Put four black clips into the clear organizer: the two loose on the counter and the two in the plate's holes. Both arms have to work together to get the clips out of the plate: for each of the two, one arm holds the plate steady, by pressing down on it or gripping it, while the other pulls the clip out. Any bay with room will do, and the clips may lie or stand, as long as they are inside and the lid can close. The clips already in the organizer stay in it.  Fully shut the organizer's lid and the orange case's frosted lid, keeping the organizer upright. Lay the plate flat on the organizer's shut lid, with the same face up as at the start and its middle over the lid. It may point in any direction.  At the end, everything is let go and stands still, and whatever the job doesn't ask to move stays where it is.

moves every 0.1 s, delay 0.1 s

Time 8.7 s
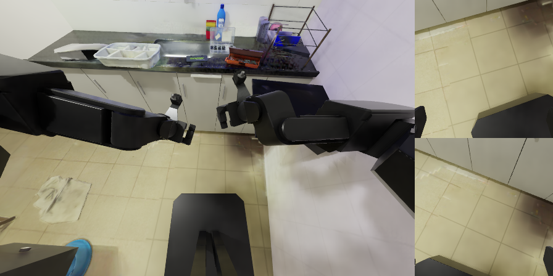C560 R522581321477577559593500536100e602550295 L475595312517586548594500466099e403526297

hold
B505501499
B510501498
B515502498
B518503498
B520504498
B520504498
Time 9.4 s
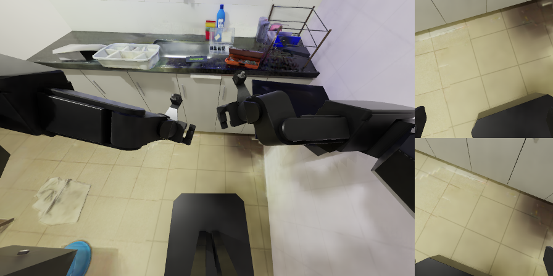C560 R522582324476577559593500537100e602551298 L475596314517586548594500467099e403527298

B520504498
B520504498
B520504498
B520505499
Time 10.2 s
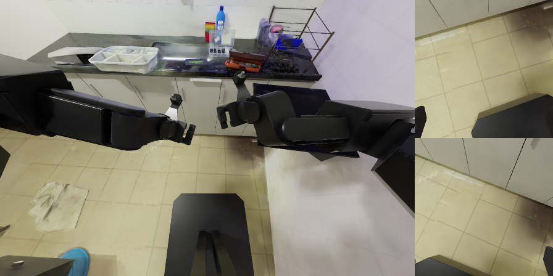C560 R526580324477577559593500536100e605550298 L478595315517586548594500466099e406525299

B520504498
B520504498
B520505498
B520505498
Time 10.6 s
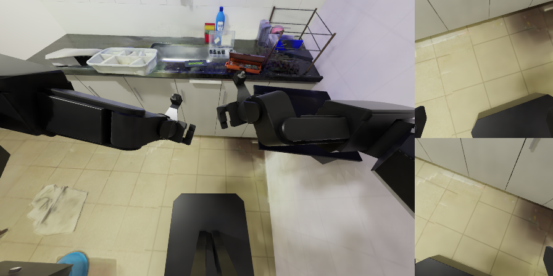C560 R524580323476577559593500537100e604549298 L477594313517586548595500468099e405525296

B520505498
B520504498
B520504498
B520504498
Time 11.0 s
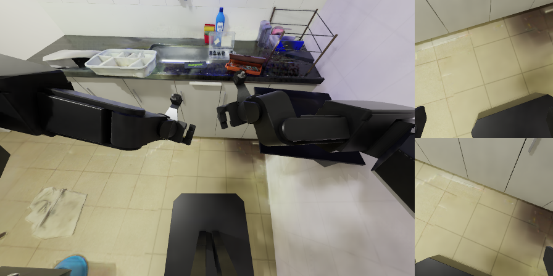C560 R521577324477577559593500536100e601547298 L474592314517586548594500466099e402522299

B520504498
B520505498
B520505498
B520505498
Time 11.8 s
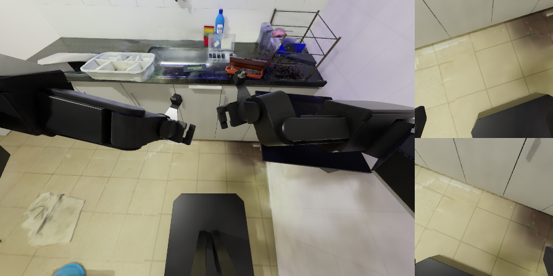C561 R521582324476577559593500537100e601552299 L474597314517586548595500467099e402527298

B520505498
B520505498
B520505498
B520504498
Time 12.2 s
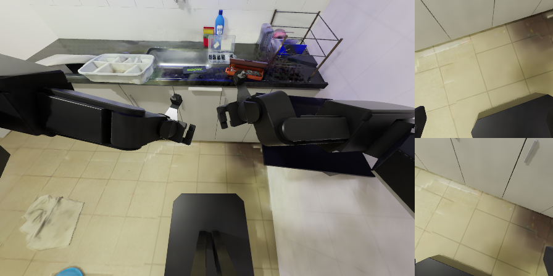C560 R522581323477577559593500536100e601551296 L475596313517586548594500466099e403526298

B520504498
B520504498
B520504498
B520505498
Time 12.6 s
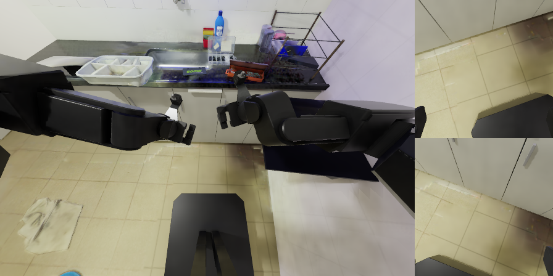C561 R525581321477577559593500536100e604551294 L477596311517586548594500466099e405526296

B520505498
B520505498
B520504498
B520504498
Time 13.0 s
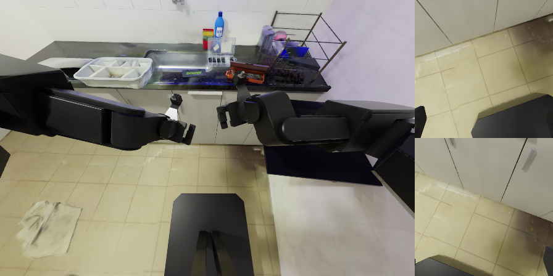C560 R521580323477577559594500535100e600549296 L474594314518586548594500465099e402525300

B520504498
B520504498
B520505498
B520505498
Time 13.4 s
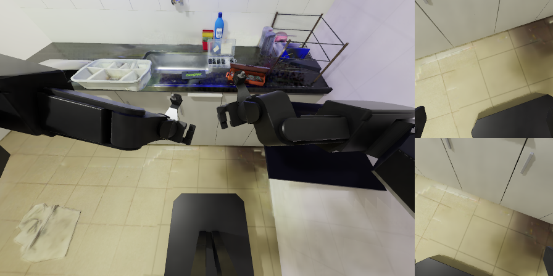C560 R523581322477577559593500536100e603551295 L476596312517586548594500466099e404526297

B520505498
B520504498
B520504498
B520504498
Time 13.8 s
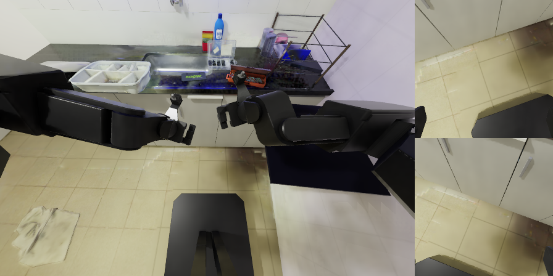C560 R523582325477577559593500536100e603551298 L476596316518586548594500466099e404527301

B520504498
B520505498
B520505498
B520505498
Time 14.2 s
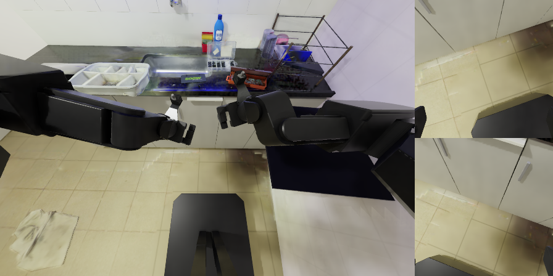C560 R523580323477577559593500536100e603549296 L476594313517586548594500466099e404525298

B520504498
B520504498
B520504498
B520504498
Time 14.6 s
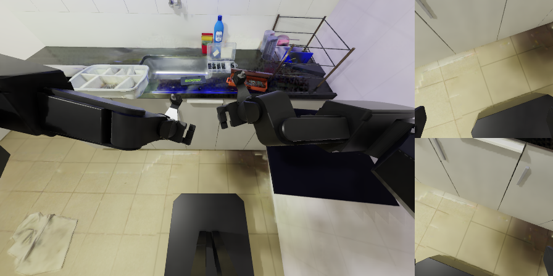C560 R526581322477577559593500536100e605550296 L479595313517586548594500466099e406526298

B520505498
B520505498
B520505498
B520505498
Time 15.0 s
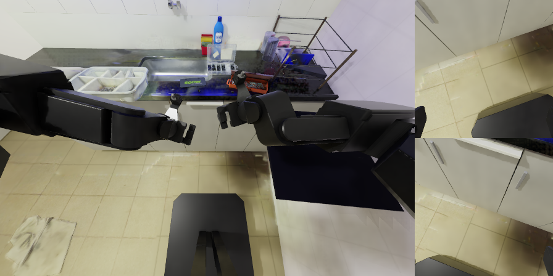C560 R522578322477577559593500536100e602548296 L475593313517586548594500466099e403523297

B520504498
B520504498
B520504498
B520504498
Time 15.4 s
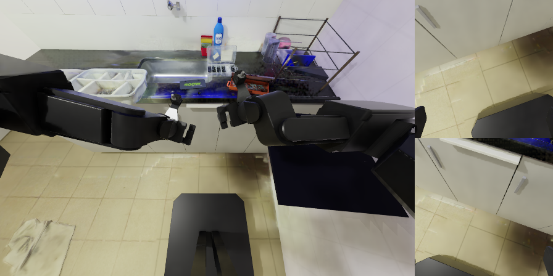C560 R521581323477577559593500536100e601551297 L474596313517586548594500467099e402526298

B520505498
B520505498
B520505498
B520504498
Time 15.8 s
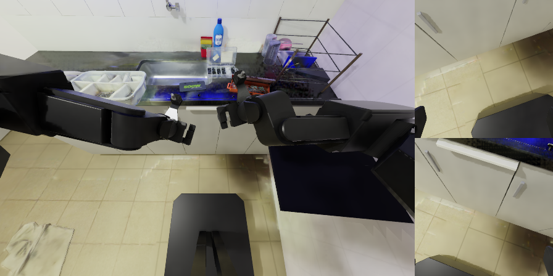C560 R521579323477577559593500537100e601549298 L474594314517586548594500467099e402524298

B520504498
B520504498
B520504498
B520505498
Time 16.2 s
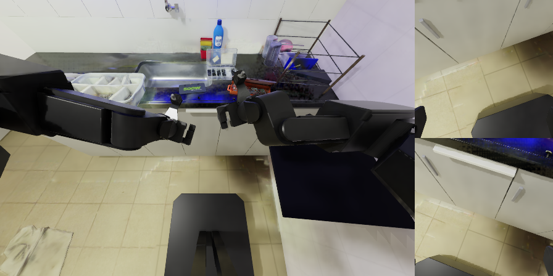C560 R523579324476577559593500537100e603549298 L476594314517586548594500467099e404524298

B520505498
B520505498
B520504498
B520504498
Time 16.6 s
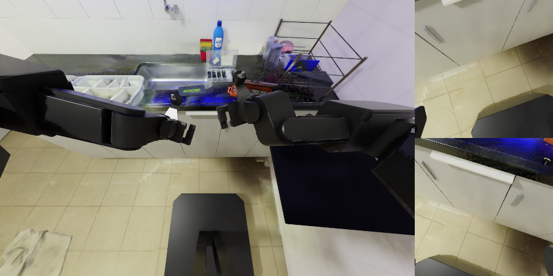C560 R524578323477577559593500536100e603548297 L476593314517586548594500466099e404523299

B520504498
B520504498
B520505498
B520505498
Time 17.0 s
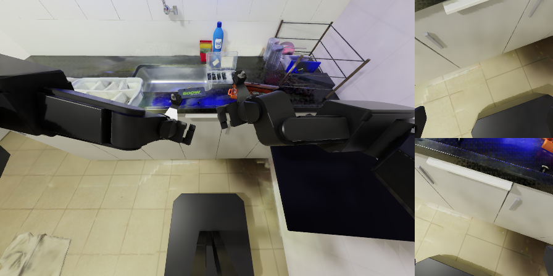C560 R522580323477577559593500536100e602550297 L475595313517586548594500466099e403525298

B520505498
B520505498
B520504498
B520504498
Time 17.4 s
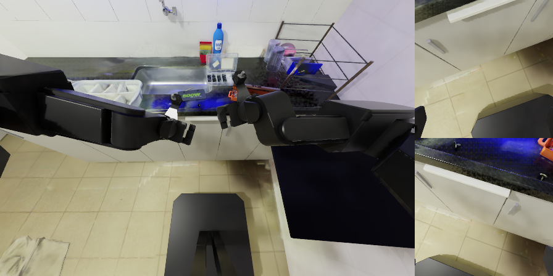C561 R521583322477577559593500536100e600552295 L473597312517586548594500466099e401528297

B520504498
B520504498
B520505498
B520505498
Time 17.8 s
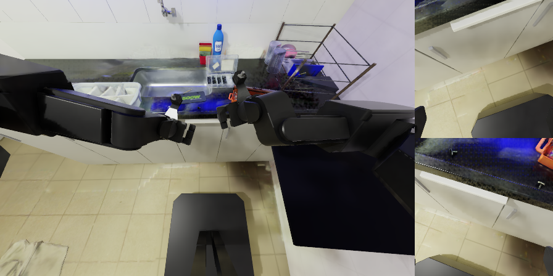C560 R521578322476577559593500537100e601547297 L474593312517586548595500467099e402523296

B520505498
B520504498
B520504498
B520504498
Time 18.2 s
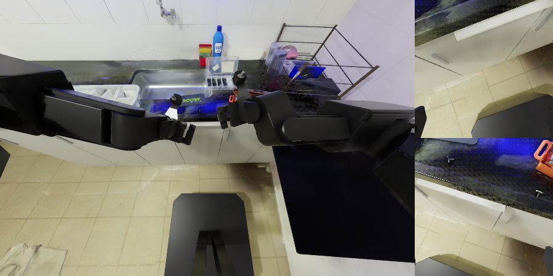C560 R526580322477577559593500536100e605549296 L478594313517586548594500466099e406525298

B520504498
B520505498
B520505499
B520505498
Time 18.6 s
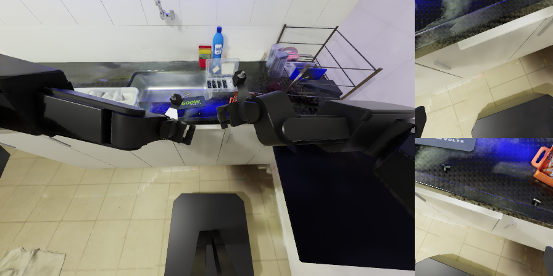C561 R523581323476577559593500537100e603551298 L476596313517586548594500467099e404526297

B520505498
B520504498
B520504498
B520504498
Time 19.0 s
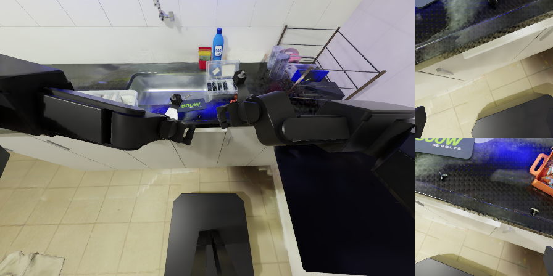C560 R522580321476577559593500537100e602549296 L475594312517586548594500467099e403525295

B520504498
B520505498
B520505498
B520505498
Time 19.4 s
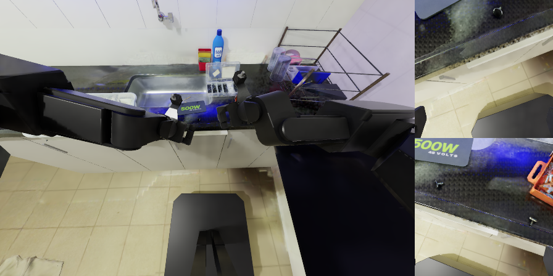C560 R521580321477577559593500536100e601549295 L474594312517586548594500466099e402525297

B520504498
B520504498
B520504498
B520504498
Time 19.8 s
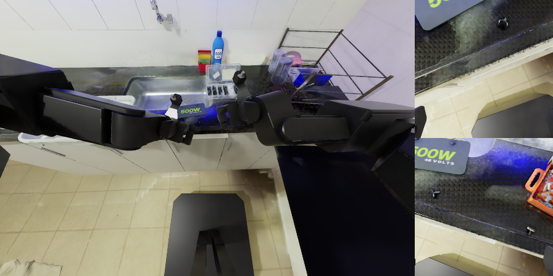C560 R520582323477577559593500536100e600552297 L472597313517586548594500466099e401527298

B520505498
B520505498
B520505498
B520505498
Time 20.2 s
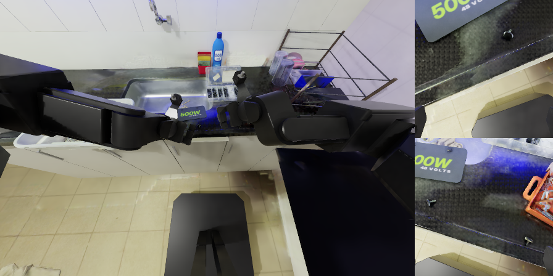C560 R523580323477577559593500536100e602549296 L475595313517586548594500466099e403525298

B520504498
B520504498
B520504498
B519504498
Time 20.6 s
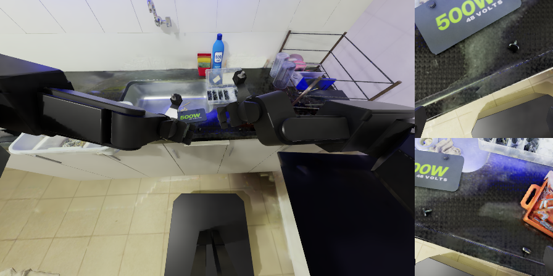C560 R522581320477577559593500536100e602551294 L475596310517586548594500466099e403526295

B519505498
B519505498
B520505498
B515504499
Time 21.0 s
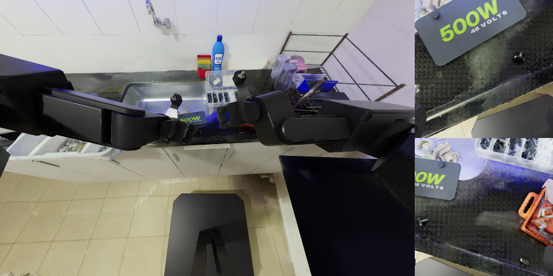C561 R519581327476577559593500537100e599551301 L472596317517586548594500467099e400526301

B510503499
B506502500
hold
hold
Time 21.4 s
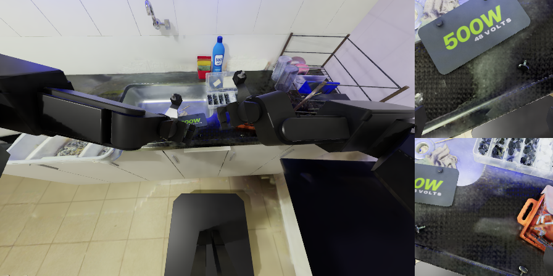C561 R527585320477577559593500536100e606554293 L479599311517586548594500466099e407530295

hold
hold
R505500503499501500460 L502502500499501500460
R510502507499502500460 L504503500499501501460
R523503514498504499460 L507505503498501502460
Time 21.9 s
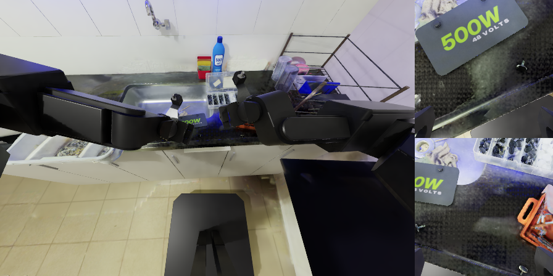C561 R527585320477578559593501536075e608554293 L480599311518586548594499465075e408530296

R532508518496506499477 L511508502497502501479
R533508520497507499493 L509508503498502501494
R532508520497507499500e522494484 L508508503497501502500
R531508520497506499500e520492486 L509509503497502502500
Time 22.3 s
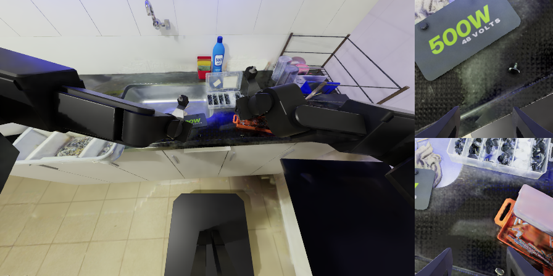C561 R537586326480580556595501532042e616553286 L484602311518588544593500463043e412530298

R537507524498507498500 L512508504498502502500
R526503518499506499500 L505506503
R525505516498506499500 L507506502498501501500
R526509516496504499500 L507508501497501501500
